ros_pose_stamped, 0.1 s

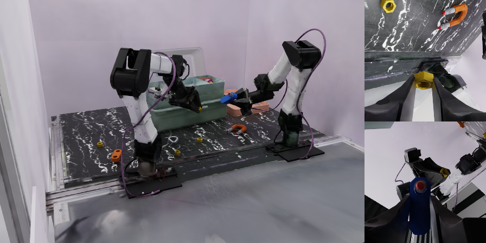R 242 -160 152, 26 94 -24, -76 5 -65, 26. L 172 40 163, 27 -54 -80, 51 -63 59, 21. Camera -919 553 583, 86 -35 -37, -38 -93 0
right_pose: {position: {x: 0.2422, y: -0.1604, z: 0.1519}, orientation: {x: -0.669, y: 0.414, z: 0.171, w: 0.594}}
right_gripper: {position: 0.0256}
left_pose: {position: {x: 0.1723, y: 0.0405, z: 0.1631}, orientation: {x: 0.901, y: 0.297, z: 0.044, w: 0.313}}
left_gripper: {position: 0.0214}

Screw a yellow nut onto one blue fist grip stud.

right_pose: {position: {x: 0.2407, y: -0.1617, z: 0.1555}, orientation: {x: -0.670, y: 0.398, z: 0.161, w: 0.606}}
right_gripper: {position: 0.0000}
left_pose: {position: {x: 0.1868, y: -0.0353, z: 0.2093}, orientation: {x: 0.838, y: 0.323, z: 0.052, w: 0.437}}
left_gripper: {position: 0.0006}
